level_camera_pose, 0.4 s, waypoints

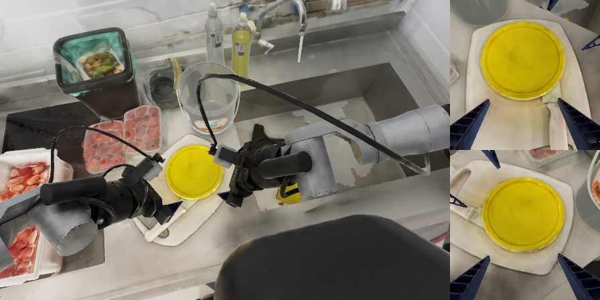R 1 668 206, -59 79 15, 29 4 95, 102. L -153 669 173, 49 77 40, 68 -6 -73, 103. Camera 917, 0 92 39, 100 0 0
R500667302441579515529504595102 L462667293549577540568494427103

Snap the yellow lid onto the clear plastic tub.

R500667302441579515529504595103 L462668293550577540568494427103
